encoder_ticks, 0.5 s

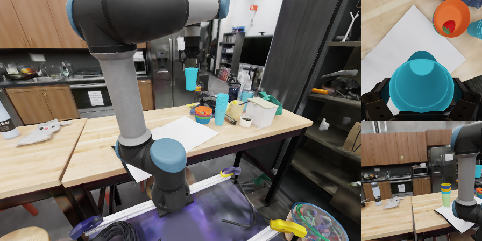R joints -233 -94 85 -81 -90 -26, 383 -290 383, 0 0 -100, -47 -88 0, 72. Camera -360 127 520, 79 -38 -48, -43 -90 0
-608,984,3015,1121,1025,1757,72

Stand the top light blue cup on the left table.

-351,901,3051,1169,1026,1935,32
